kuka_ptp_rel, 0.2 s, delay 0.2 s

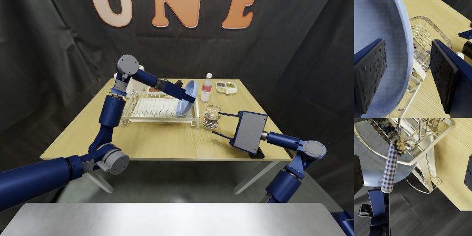R joints -86 100 129 -131 68 105 74, 509 -200 107, 63 73 -28, -61 24 -75, 86. L joints -140 -120 106 -80 -29 91 7, 602 -66 178, 22 -80 -56, -83 -46 32, 37. Torso joints 323. Base. Head 0 44. Camera 118 -1 512, 72 -1 -69, 0 -100 1

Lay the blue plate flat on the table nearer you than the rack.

L: PTP_REL {A1 0.08, A2 -0.17, A3 0.14, A4 0.56, A5 0.15, A6 -0.58, A7 0.16}
L: GRIP(35.2)
